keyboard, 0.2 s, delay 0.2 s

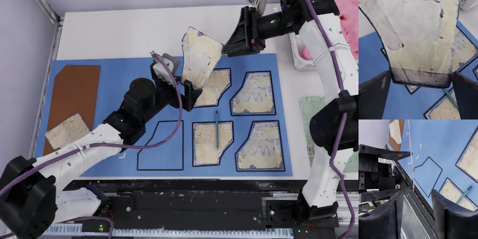R 98 613 418, -87 48 12, 49 83 26, 36. L -20 674 346, 63 27 72, 77 -22 -59, 80. Camera 849, -6 94 33, 100 7 0

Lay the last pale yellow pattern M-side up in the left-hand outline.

R> a1 w1 L> x7
